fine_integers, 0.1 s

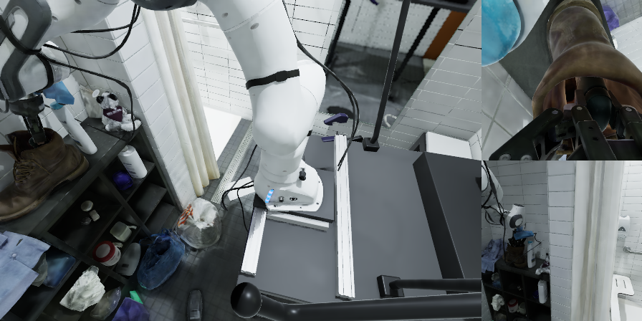R 705 91 450, 17 25 -95, -80 60 2, 25. Camera 14 428 997, 14 -59 -80, -97 -23 0
70490,9126,44968,-12828,25650,2188,2510

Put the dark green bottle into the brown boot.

70515,9067,44811,-12846,25689,2211,412
